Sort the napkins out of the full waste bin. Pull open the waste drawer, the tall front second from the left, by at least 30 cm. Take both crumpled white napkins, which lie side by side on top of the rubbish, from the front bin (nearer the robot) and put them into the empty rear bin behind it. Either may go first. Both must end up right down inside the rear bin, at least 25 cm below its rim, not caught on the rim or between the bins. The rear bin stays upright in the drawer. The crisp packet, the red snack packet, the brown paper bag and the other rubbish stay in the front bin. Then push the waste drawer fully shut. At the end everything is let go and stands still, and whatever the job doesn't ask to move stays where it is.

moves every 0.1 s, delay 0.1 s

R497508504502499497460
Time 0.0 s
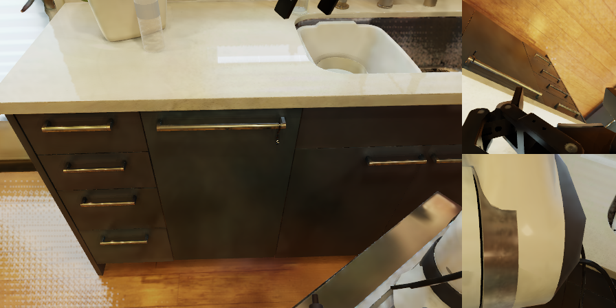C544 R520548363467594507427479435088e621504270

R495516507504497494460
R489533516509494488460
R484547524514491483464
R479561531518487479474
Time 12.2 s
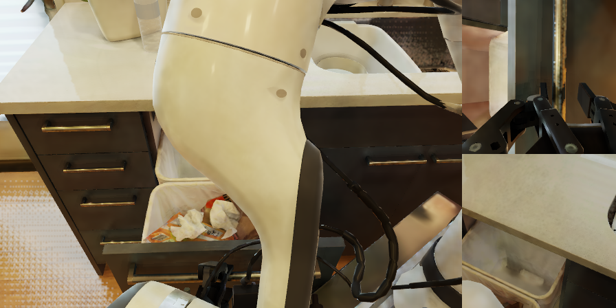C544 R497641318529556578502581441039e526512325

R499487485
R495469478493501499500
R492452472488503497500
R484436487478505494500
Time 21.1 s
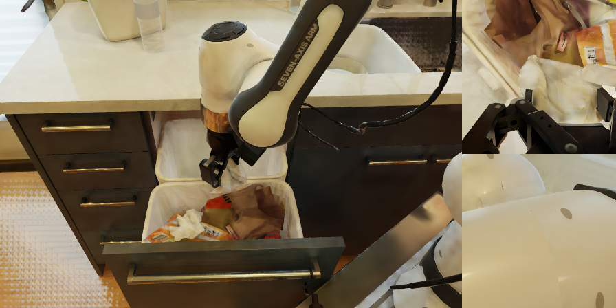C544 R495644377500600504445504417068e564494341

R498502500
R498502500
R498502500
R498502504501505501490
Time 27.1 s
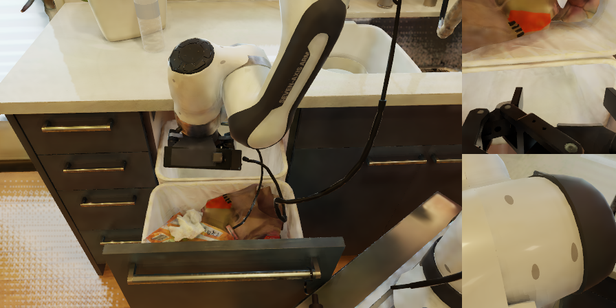C544 R481646392498596529400497504089e552500344

R487512433470507498500
R486519432468507498500
R489522444473505498500
R490522457477504498500
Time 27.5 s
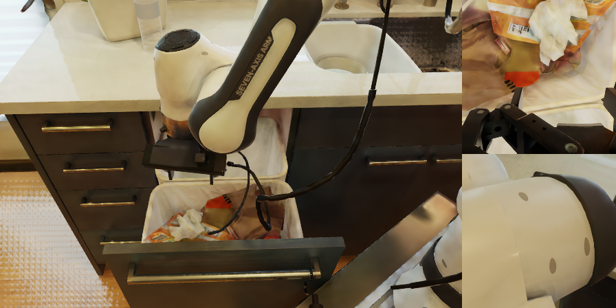C544 R475648374498600502401498513089e553500345

R495516474485502497500e493514516
R499511485490501497500e494509509
R502506490494499497500
R504503492496499497500
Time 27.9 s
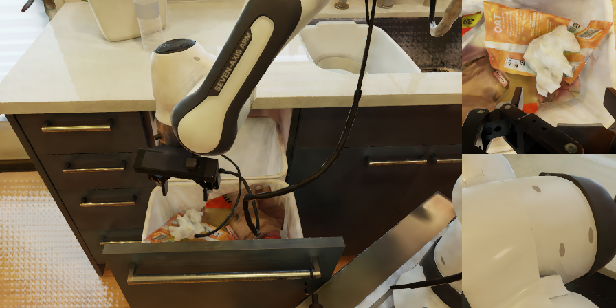C544 R473652368498599489401499516089e552504350

R505502492496498497500
R505502492497499496500
R503501493497499497500
R501501495
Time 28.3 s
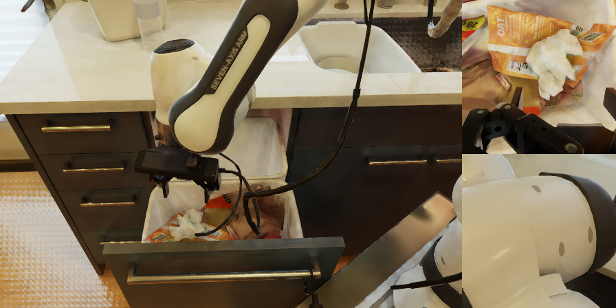C544 R473652366499599487401501516089e552504351

R501501498
hold
R502501502
R501501503
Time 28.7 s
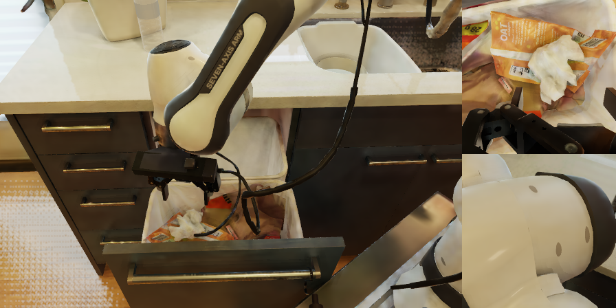C544 R474652365501599486401503515089e552504350

R501501502
hold
hold
hold
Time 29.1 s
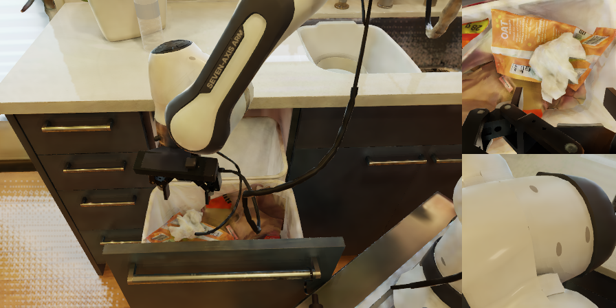C544 R474652366501599486401503515089e551504351

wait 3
R499508499
R499516497499502500500
R499526495498503500500
R497534494497504500500
R495537494498504501500
R494538495499503502500
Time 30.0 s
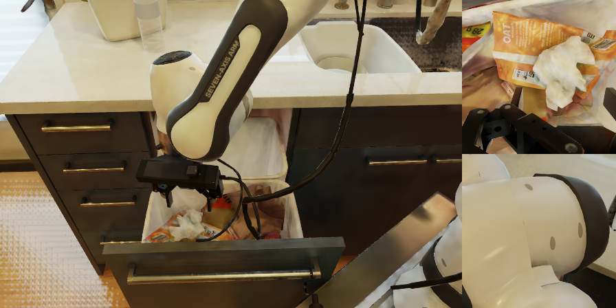C544 R475658364503598483401506516089e549508353

R493536495500503502500
R493534496501503502500
R493531496502502502500
R493528497502502502500
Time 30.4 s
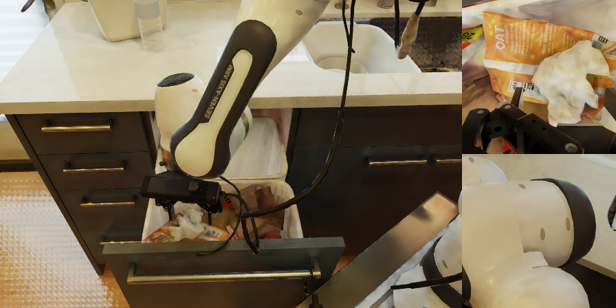C544 R475669362503598481402506516089e544514357

R494519498502502501500
R494511500502503502500
R494504501502503502500
R496504501502502502500
